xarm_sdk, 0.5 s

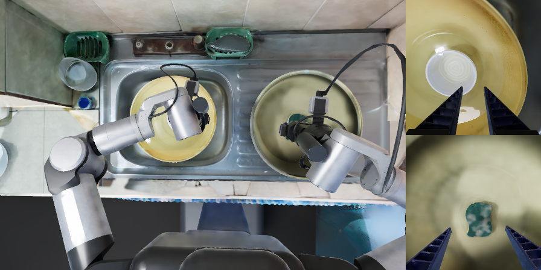R 334 -253 202, 35 -4 -94, -12 -99 0, 90. L 363 88 110, 7 -1 -100, -15 -99 0, 37. Camera 297 -7 1033, 1 7 -100, 0 -100 -7
right.set_servo_cartesian([333.8, -253.4, 202.1, -180.0, -20.5, -6.8])
right.set_gripper_position(740)
left.set_servo_cartesian([363.3, 88.0, 109.9, 179.9, -4.1, -8.4])
left.set_gripper_position(302)

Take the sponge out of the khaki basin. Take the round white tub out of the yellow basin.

right.set_servo_cartesian([333.6, -257.0, 155.2, -180.1, -20.0, -5.3])
right.set_gripper_position(739)
left.set_servo_cartesian([363.3, 86.4, 66.3, 179.9, -4.1, -8.3])
left.set_gripper_position(305)
